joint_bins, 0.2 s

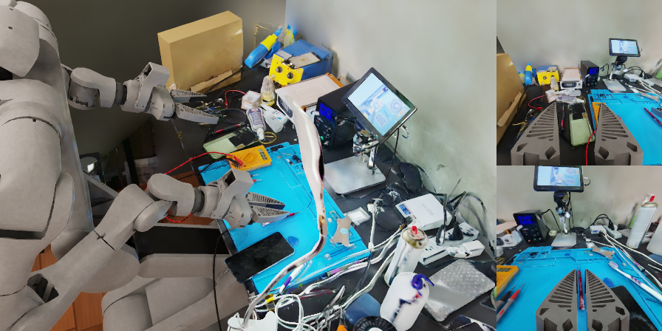R joints -114 -6 -32 -136 7 -42 -37, 458 -50 43, 87 1 -50, 1 -100 -1, 18. L joints 153 8 -13 -166 -19 33 8, 361 275 153, 90 3 -44, 4 -100 1, 99. Camera 142 -705 920, 23 67 -70, 95 -33 0

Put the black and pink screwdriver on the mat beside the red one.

118 119 131 106 129 119 130 74 107 128 122 136 120 150 130 176
